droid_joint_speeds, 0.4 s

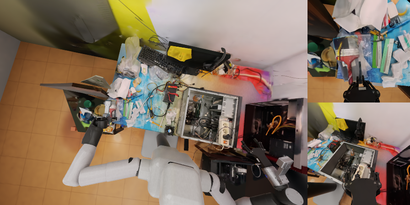R joints -63 45 106 -122 47 61 72, 255 -431 413, 76 30 -58, 36 -93 -1, 70. L joints -61 109 95 -109 -101 51 9, 197 522 59, 6 1 -100, 16 -99 0, 12. Camera 308 174 1111, 10 2 -100, 20 -98 0

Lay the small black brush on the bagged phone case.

[0.00, 0.00, 0.00, 0.00, 0.00, 0.00, 0.00, 0.00, 0.03, -0.12, 0.10, 0.09, -0.01, -0.13, 0.01, 1.00]
